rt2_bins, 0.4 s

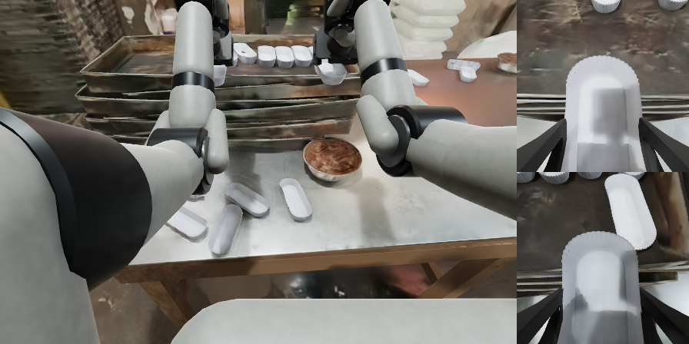R 745 -122 334, 69 0 -72, 0 -100 0, 59. L 731 174 339, 70 0 -71, 0 -100 0, 59. Base. Camera 63 60 606, 71 1 -71, 0 -100 -1

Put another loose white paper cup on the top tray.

0 128 128 128 128 128 128 92 128 128 128 128 128 128 90 144 131 128
